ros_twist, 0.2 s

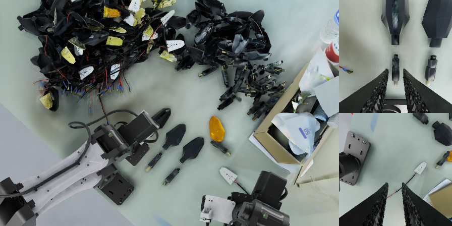R 153 -140 120, -5 11 -99, 87 50 1, 31. L 125 181 23, 18 0 -98, 0 -100 0, 32. Camera 77 6 1052, 18 15 -97, 65 -76 0

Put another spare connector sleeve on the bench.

right_twist: {linear: {x: 0.000, y: 0.000, z: 0.000}, angular: {x: 0.00, y: 0.00, z: 0.00}}
right_gripper: {position: 0.032}
left_twist: {linear: {x: 0.039, y: 0.022, z: 0.140}, angular: {x: -0.01, y: -0.01, z: -0.01}}
left_gripper: {position: 0.032}
